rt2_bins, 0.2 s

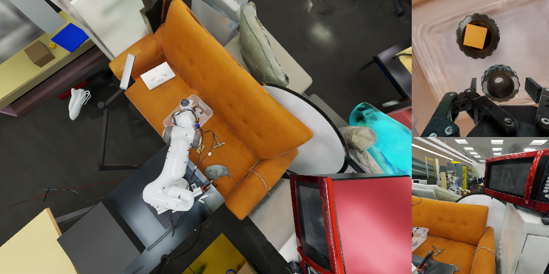R 439 441 24, 1 0 -100, -99 17 -1, 77. Camera 242 -9 1575, 11 12 -99, 75 -67 0

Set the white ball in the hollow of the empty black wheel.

0 129 128 128 128 129 128 26
